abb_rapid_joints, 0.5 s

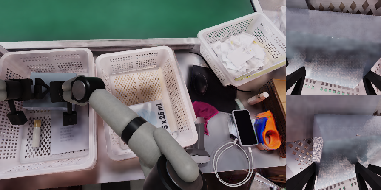R joints -47 2 -56 -58 -82 -35 -32, 541 118 129, 33 38 -86, -15 92 35, 57. L joints -65 28 -82 -49 -76 -35 1, 550 220 135, 37 -22 -90, 7 98 -21, 83. Camera 300 -105 726, 34 -9 -94, -6 -100 7
T_ROB_R: MoveAbsJ [-47.1,1.5,-56.2,-58.1,-81.9,-35.4,-32.0], vmax, fine, tool0;
T_ROB_R: g_MoveTo 57.0;
T_ROB_L: MoveAbsJ [-65.1,28.4,-81.9,-48.7,-76.3,-34.6,1.4], vmax, fine, tool0;
T_ROB_L: g_MoveTo 82.7;

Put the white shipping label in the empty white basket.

T_ROB_R: MoveAbsJ [-48.3,1.0,-54.6,-57.6,-81.5,-37.2,-30.6], vmax, fine, tool0;
T_ROB_R: g_MoveTo 56.3;
T_ROB_L: MoveAbsJ [-66.4,30.6,-83.0,-52.8,-73.6,-34.7,1.1], vmax, fine, tool0;
T_ROB_L: g_MoveTo 82.5;
